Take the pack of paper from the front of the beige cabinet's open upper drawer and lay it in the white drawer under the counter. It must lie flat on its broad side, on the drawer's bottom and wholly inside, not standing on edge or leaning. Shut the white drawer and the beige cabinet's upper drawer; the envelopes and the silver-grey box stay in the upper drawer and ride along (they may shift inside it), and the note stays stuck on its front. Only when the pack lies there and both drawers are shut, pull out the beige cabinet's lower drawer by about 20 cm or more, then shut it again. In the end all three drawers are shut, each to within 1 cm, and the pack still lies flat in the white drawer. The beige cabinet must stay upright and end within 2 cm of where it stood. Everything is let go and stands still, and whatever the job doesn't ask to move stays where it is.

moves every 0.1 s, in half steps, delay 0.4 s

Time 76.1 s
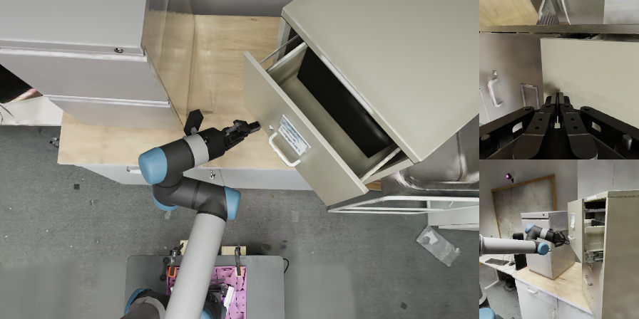C578 R512735320582537543530407523001

R543502534
R533502527
R533502527
R534502528
R536502529
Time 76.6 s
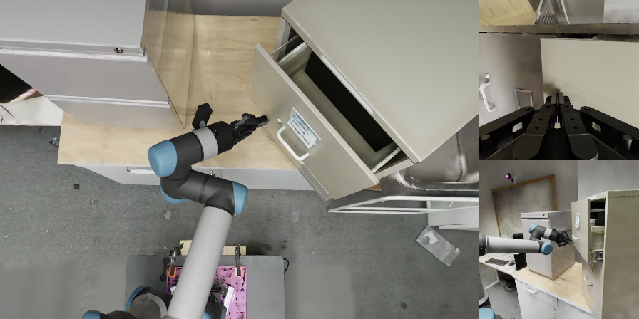C578 R517735324582537543530407523001

R539502531
R541502532
R543502534
R543502534
R534502528
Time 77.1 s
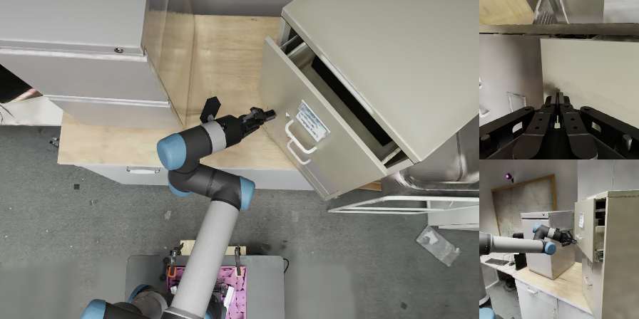C578 R522735328582537543530407523001

R531502526
R528502522
R525502520
R525502520
R522502518
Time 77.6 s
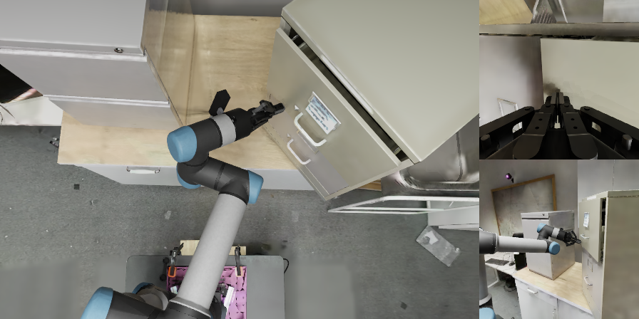C578 R528735332582537543530407523001

R518502516
R515502514
R513502510
R511502509
R507502507
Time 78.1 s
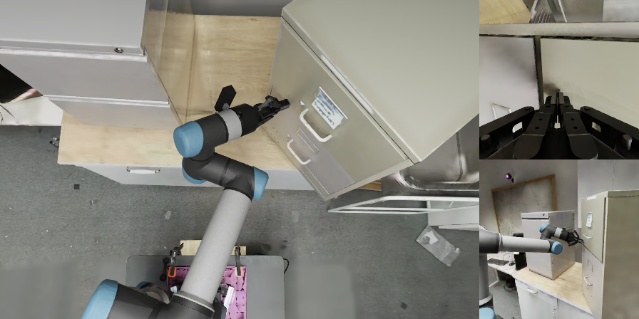C578 R531735335582537543530407523001

R502498504
R497494498
R482480487
R470468477
R445444456
